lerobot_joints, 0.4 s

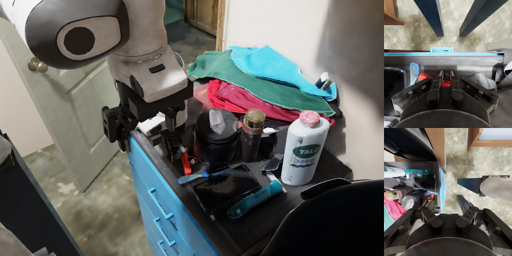R joints 1 -41 0 -153 0 112 46, 326 -226 306, -1 -1 -100, -100 0 1, 85. L joints 1 34 -34 -124 36 148 75, 451 -88 20, 0 0 -100, 0 100 0, 21. Camera 172 -588 744, 39 56 -73, 82 -57 0
{"right_j1.pos": 0.7, "right_j2.pos": -41.0, "right_j3.pos": 0.1, "right_j4.pos": -153.4, "right_j5.pos": -0.4, "right_j6.pos": 111.6, "right_j7.pos": 46.1, "right_grip.pos": 100, "left_j1.pos": 0.7, "left_j2.pos": 33.6, "left_j3.pos": -33.9, "left_j4.pos": -124.0, "left_j5.pos": 35.7, "left_j6.pos": 147.7, "left_j7.pos": 75.3, "left_grip.pos": 24}

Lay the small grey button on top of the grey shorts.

{"right_j1.pos": 0.7, "right_j2.pos": -41.0, "right_j3.pos": 0.1, "right_j4.pos": -153.4, "right_j5.pos": -0.4, "right_j6.pos": 111.6, "right_j7.pos": 46.1, "right_grip.pos": 100, "left_j1.pos": 0.6, "left_j2.pos": 33.6, "left_j3.pos": -33.9, "left_j4.pos": -124.1, "left_j5.pos": 35.6, "left_j6.pos": 147.8, "left_j7.pos": 75.5, "left_grip.pos": 0}
